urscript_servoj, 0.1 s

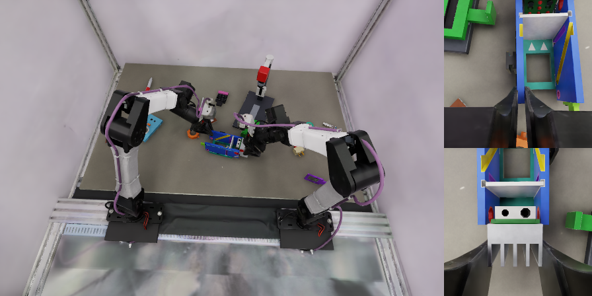R joints 24 88 45 -13 -36 -41, 270 -94 58, 15 72 -67, 97 -23 -3, 49. L joints -20 116 77 -38 58 76, 332 50 63, -19 -84 -51, -97 22 0, 8. Camera -192 -1 869, 49 1 -87, 4 -100 2
servoj([0.4206, 1.5410, 0.7770, -0.2277, -0.6304, -0.7170]) # right
rq_move(112) # right
servoj([-0.3487, 2.0316, 1.3480, -0.6640, 1.0164, 1.3213]) # left
rq_move(232) # left

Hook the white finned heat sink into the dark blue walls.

servoj([0.4402, 1.5177, 0.7721, -0.2211, -0.5952, -0.7188]) # right
rq_move(155) # right
servoj([-0.3507, 2.0332, 1.3462, -0.6681, 1.0180, 1.3298]) # left
rq_move(255) # left
